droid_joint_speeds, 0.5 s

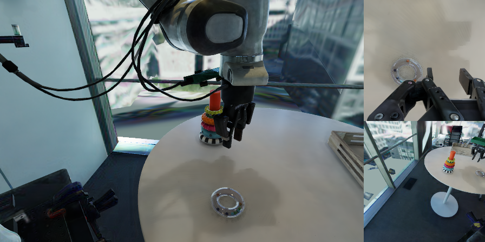R joints -7 17 -9 -118 2 134 70, 565 -162 134, -1 -2 -100, 100 8 -1, 43. Camera 204 -418 428, 53 70 -48, 78 -62 -3

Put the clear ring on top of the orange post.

[-0.10, 0.07, -0.03, -0.12, 0.04, 0.18, -0.17, 0.51]
